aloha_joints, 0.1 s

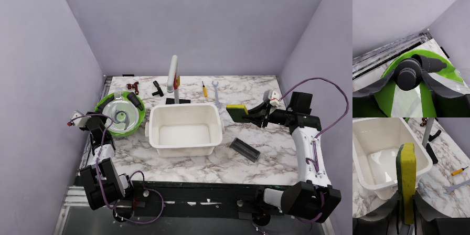R joints -10 73 70 -47 -76 -56, 292 -192 300, 31 93 -18, 95 -29 11, 13. L joints 28 68 23 37 -16 -38, 311 506 176, 70 70 -13, 63 -53 56, 36. Camera -162 30 974, 53 8 -85, 10 -99 -3
[0.494, 1.186, 0.397, 0.651, -0.274, -0.659, 0.39, -0.171, 1.278, 1.220, -0.819, -1.326, -0.979, 0.14]

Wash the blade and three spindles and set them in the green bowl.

[0.498, 1.187, 0.399, 0.666, -0.270, -0.658, 0.00, -0.171, 1.278, 1.220, -0.819, -1.326, -0.979, 0.00]
